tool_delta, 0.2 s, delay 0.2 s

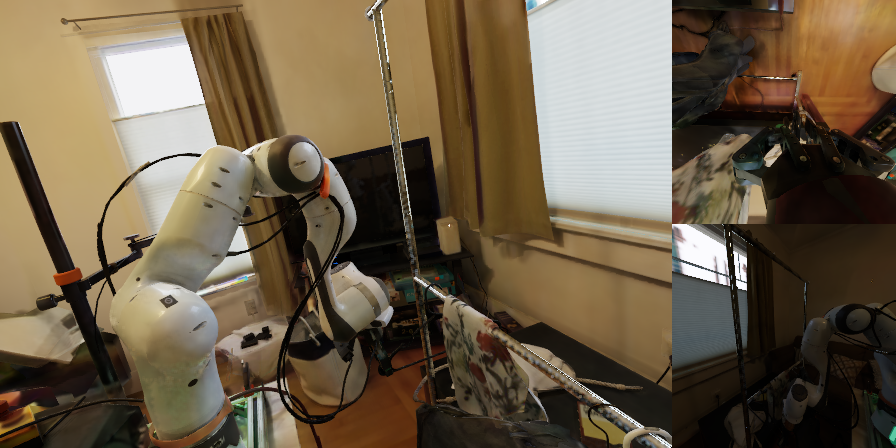R 20 643 861, 22 98 5, -24 0 97, 36. Camera 849, -4 22 97, 98 19 0

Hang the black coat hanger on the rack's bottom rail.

R512499470500500499544
